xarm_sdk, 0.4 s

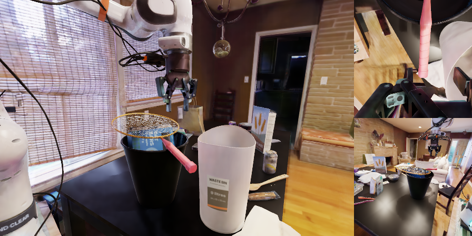R 421 -208 424, -7 -6 -100, 97 -25 -5, 60. Camera 18 -608 517, 69 69 -21, 71 -71 0
arm.set_servo_cartesian([421.3, -207.8, 423.7, -177.3, 4.5, 75.5])
arm.set_gripper_position(575)

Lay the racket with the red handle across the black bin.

finish()
